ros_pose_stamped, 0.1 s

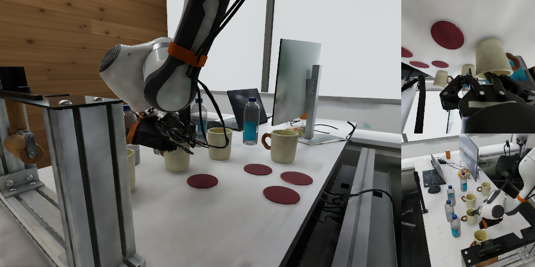R 624 -108 94, 2 -71 -71, 100 2 0, 43. Camera 169 416 303, 59 -77 -25, -79 -61 0
pose: {position: {x: 0.6239, y: -0.1078, z: 0.0944}, orientation: {x: 0.645, y: 0.662, z: -0.267, w: 0.273}}
gripper: {position: 0.0433}

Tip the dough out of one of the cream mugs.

pose: {position: {x: 0.6225, y: -0.1062, z: 0.0964}, orientation: {x: 0.646, y: 0.662, z: -0.267, w: 0.271}}
gripper: {position: 0.0438}
